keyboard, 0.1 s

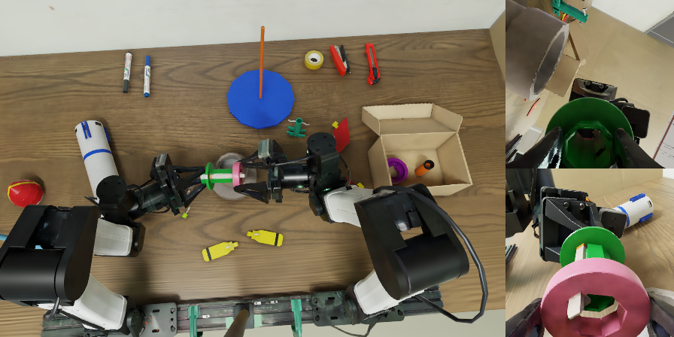R -29 692 234, -99 13 2, 5 23 97, 60. L -116 702 235, 89 8 45, -12 -91 40, 30. Camera 835, 0 94 34, 100 0 0

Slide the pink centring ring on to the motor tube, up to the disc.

R> a2 f1 w1 x42 L> x30
